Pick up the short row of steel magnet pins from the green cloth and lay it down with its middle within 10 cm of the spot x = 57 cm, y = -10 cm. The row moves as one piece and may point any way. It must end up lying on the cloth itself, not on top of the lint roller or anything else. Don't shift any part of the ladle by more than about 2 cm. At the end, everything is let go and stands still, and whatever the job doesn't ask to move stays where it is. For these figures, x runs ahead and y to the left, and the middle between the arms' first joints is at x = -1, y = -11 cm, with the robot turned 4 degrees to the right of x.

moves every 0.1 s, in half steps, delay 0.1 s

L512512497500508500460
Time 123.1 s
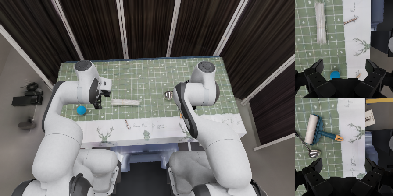C563 R559727361503600503499503400085e557646240 L434730362501600501499501400085e432646243

L525524492500516500460
L541544489500524500460
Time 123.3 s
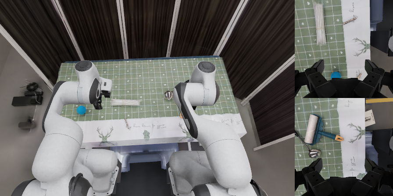C563 R559727361503600503499503400085e557646240 L436731361501600500495500400078e432646243

L545552487502532500462
L547556487502534500472
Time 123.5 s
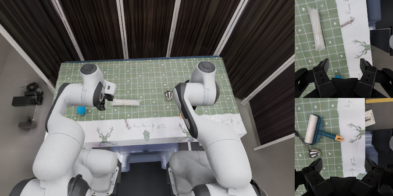C563 R559727361503600503499503400085e557646240 L440736360501600500485500401059e430646243

L545556489500534500481
L526534496500520500490
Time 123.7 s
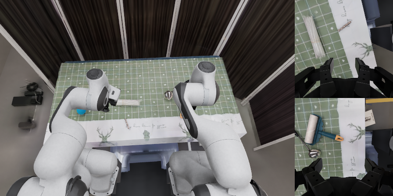C563 R559727361503600503499503400085e557646240 L445742358500600500472501404040e428646244

L526536496500520500500
L531544492500528500500
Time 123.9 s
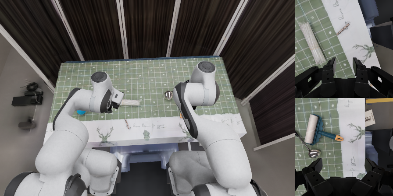C563 R559727361503600503499503400085e557646240 L447746358500600500465500406035e427645246

L529540492500520500500
L526542496500520498500
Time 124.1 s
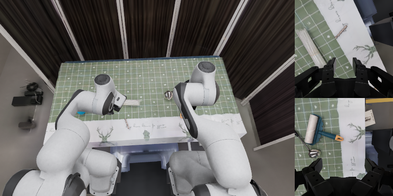C563 R559727361503600503499503400085e557646240 L451750356500600500456500410035e427644247

L526544496500528498500
L524542494500520500500
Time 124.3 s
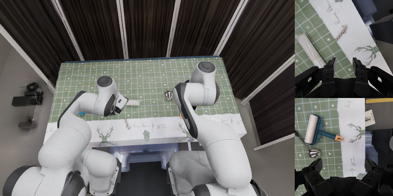C563 R559727361503600503499503400085e557646240 L453754356500600500448500414035e426643250

L524546496502520500500
L524544496502530500500
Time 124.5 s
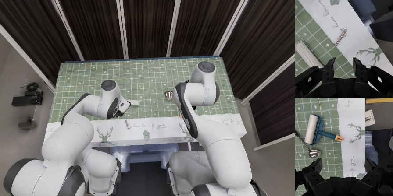C563 R559727361503600503499503400085e557646240 L455759355500600500442500419035e426642253

L522542493500520500500
L520546495500520500500
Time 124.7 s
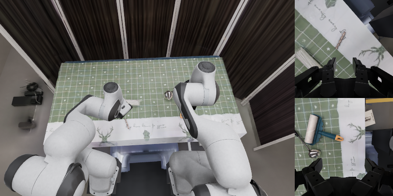C563 R559727361503600503499503400085e557646240 L458763354500600500434500425035e426641256

L520548497500528500500
L518542495500520500500
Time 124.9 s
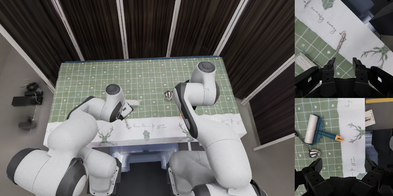C563 R559727361503600503499503400085e557646240 L460767354500600500428500431035e427640261

L516548499500520500500
L514546501500528500500
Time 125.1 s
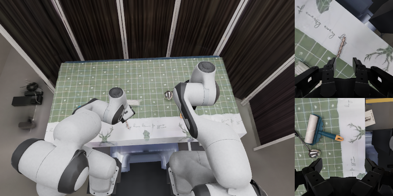C563 R559727361503600503499503400085e557646240 L462772353500600500423500437035e429639266

L514546497500520500500
L510542499500516500500
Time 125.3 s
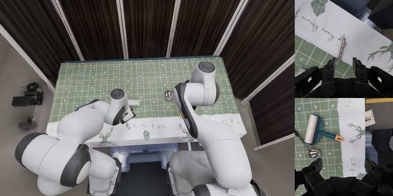C563 R559727361503600503499503400085e557646240 L463777353500600499417500444035e430638271

L506530500502518500500
L506536498500516500500
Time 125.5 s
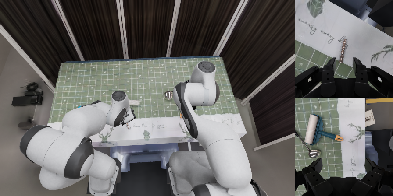C563 R559727361503600503499503400085e557646240 L464781353500600500414500450035e432638276

L506534500500514500500
L504518502500508500500
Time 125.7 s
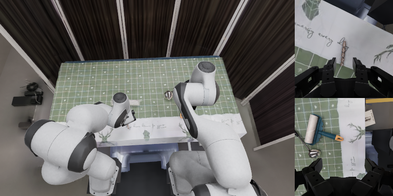C563 R559727361503600503499503400085e557646240 L465785352500600500411500455035e433638280

L502512502500506500500
L502514502500506500500
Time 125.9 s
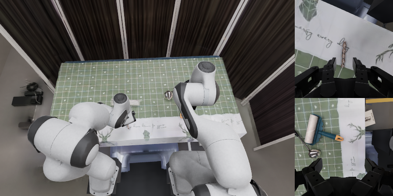C563 R559727361503600503499503400085e557646240 L465786352500600500410499457035e434638283

L500518502500506500500
L502516502502506500500
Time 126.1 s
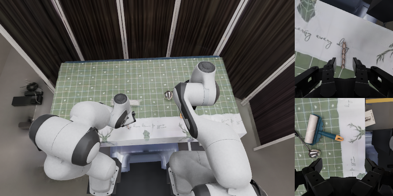C563 R559727361503600503499503400085e557646240 L465788352500600499409499459035e435638285

L502514502500506500500
L502516500500506500500
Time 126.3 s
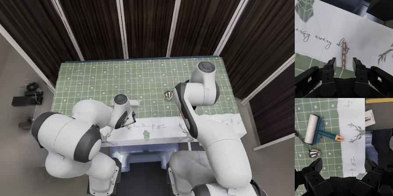C563 R559727361503600503499503400085e557646240 L465789352500600500408499461035e436638287

L502512500
L502504502
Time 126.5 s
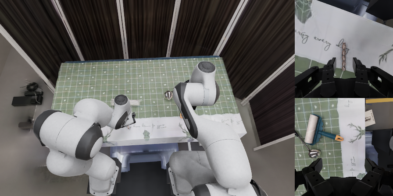C563 R559727361503600503499503400085e557646240 L465791352499600500407499463035e437638288

hold
hold
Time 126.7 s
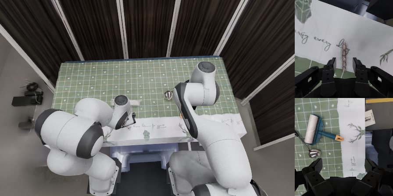C563 R559727361503600503499503400085e557646240 L465791352500600500407499463035e437638289

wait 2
L496516504
L493530508
L495532508
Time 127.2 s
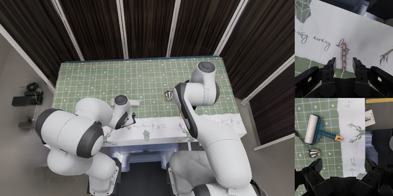C563 R559727361503600503499503400085e557646240 L465792352500600500407499463035e438639291

L498526506
L500518502
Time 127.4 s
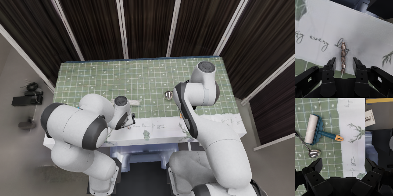C563 R559727361503600503499503400085e557646240 L464796353499600499407499463035e440640296

L500520502
L500520502
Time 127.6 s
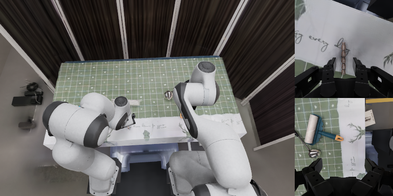C563 R559727361503600503499503400085e557646240 L464797353500600499407499463035e441640298

L500514504
L500514502
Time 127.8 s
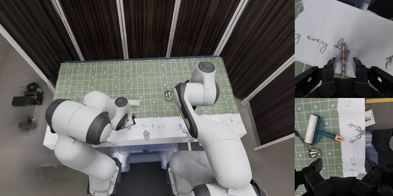C563 R559727361503600503499503400085e557646240 L464799353500600499407499463035e442641300

L500516502
L500516502
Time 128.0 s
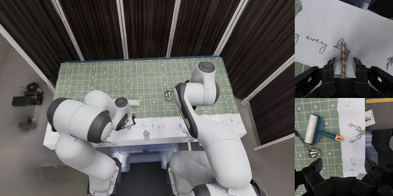C563 R559727361503600503499503400085e557646240 L464800353499600500407499463035e442642302

L500510502
hold
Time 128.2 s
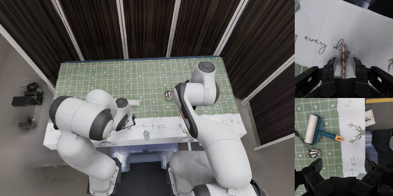C563 R559727361503600503499503400085e557646240 L464801353499600499407499463035e443642303

hold
hold
